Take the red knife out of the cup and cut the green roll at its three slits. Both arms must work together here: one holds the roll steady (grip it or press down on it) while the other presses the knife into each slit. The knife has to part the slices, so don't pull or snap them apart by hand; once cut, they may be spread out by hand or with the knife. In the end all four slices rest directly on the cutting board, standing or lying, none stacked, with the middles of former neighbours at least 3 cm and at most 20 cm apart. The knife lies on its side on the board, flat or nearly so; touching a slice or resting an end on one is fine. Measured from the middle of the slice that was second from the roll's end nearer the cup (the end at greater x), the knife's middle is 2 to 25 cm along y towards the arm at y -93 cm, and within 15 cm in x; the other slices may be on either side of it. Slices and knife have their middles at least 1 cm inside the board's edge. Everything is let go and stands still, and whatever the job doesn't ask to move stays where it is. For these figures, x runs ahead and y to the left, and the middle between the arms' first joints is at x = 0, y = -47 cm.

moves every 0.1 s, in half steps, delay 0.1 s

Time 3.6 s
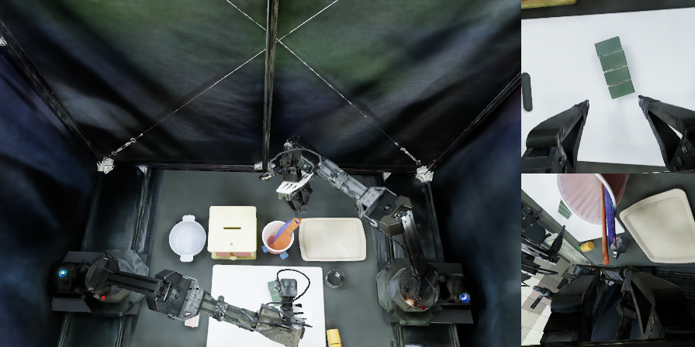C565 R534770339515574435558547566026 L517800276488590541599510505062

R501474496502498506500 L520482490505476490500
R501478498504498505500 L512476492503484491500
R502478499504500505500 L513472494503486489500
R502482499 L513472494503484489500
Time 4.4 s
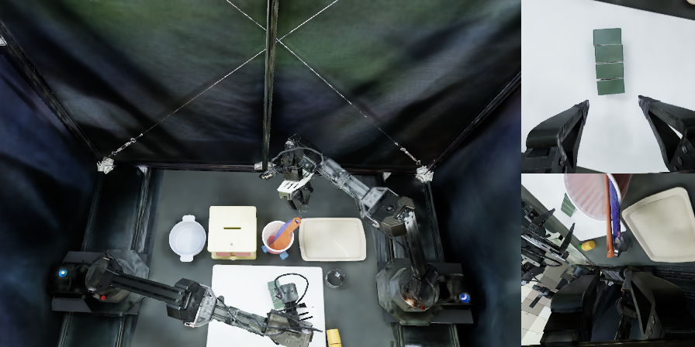C565 R534767338513575436557547567026 L522805274484589543596504527062

L507464496500496494500
L505462496498498494500
L505462496498498494500
L505460496498498494500
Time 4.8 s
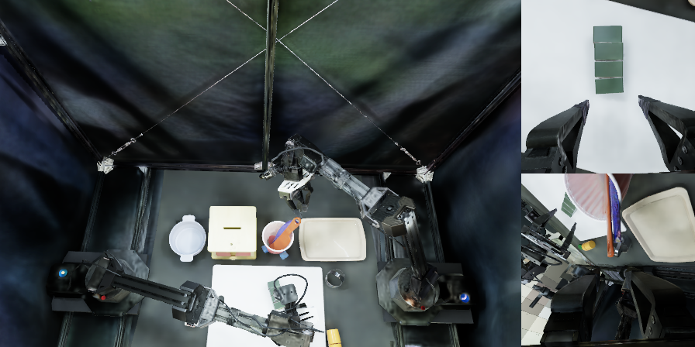C565 R534767338513575436557547567026 L522806274484589543596503529062

L505462496498498494500
L506464498
L506466498
L506474498
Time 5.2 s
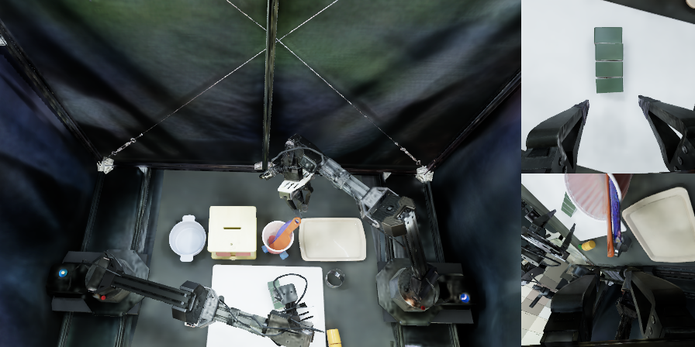C565 R534767338513575436557548567026 L522803274485589542596502529062

L504482499
L502492499
L502496499
hold
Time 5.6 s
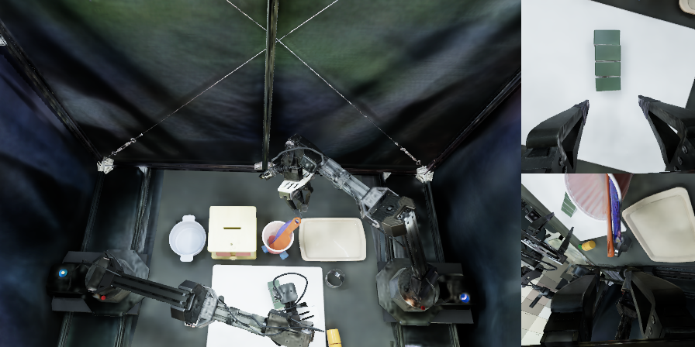C565 R534767338513575436557548567026 L522801274486590542596501529062

hold
R500508492 L499506502
R500516479504502499500 L497512505
R495528476 L495518506
R489536478 L494522506
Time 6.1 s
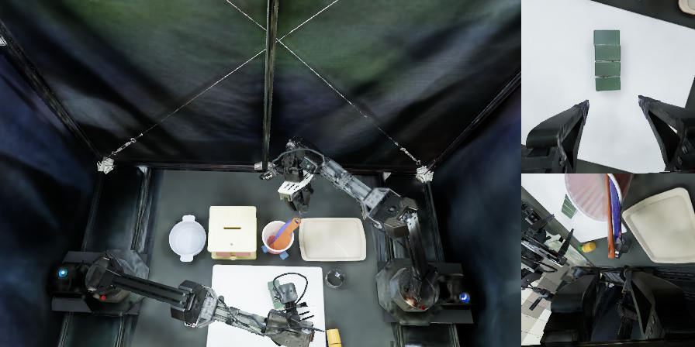C565 R533768337512577437557547567026 L522802274486590542596501530062

R493530483 L492524509499502498500
R497522490 L492522509
R500516492 L490526509501500502495
R500512492 L488528510501500504495
